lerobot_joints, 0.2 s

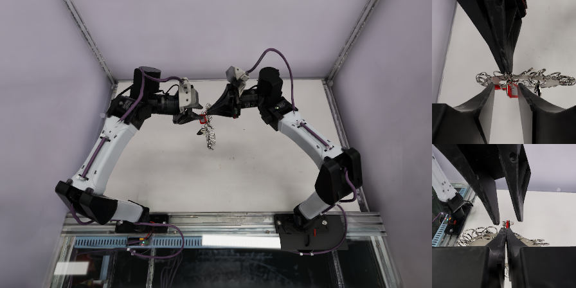R joints 29 92 79 12 -69 0, 287 33 347, -13 99 -2, 99 13 -2, 2. L joints -22 80 91 -47 50 49, 283 67 345, 18 -91 -38, -95 -6 -32, 30. Camera -178 8 951, 49 1 -87, 0 -100 -1
{"right_j1.pos": 28.7, "right_j2.pos": 91.6, "right_j3.pos": 79.0, "right_j4.pos": 11.6, "right_j5.pos": -68.7, "right_j6.pos": 0.4, "right_grip.pos": 2, "left_j1.pos": -22.5, "left_j2.pos": 80.1, "left_j3.pos": 91.3, "left_j4.pos": -47.4, "left_j5.pos": 50.3, "left_j6.pos": 49.2, "left_grip.pos": 34}

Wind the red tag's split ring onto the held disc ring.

{"right_j1.pos": 28.7, "right_j2.pos": 91.6, "right_j3.pos": 79.0, "right_j4.pos": 11.6, "right_j5.pos": -68.7, "right_j6.pos": 0.4, "right_grip.pos": 0, "left_j1.pos": -21.5, "left_j2.pos": 81.9, "left_j3.pos": 93.0, "left_j4.pos": -48.6, "left_j5.pos": 51.1, "left_j6.pos": 37.8, "left_grip.pos": 33}
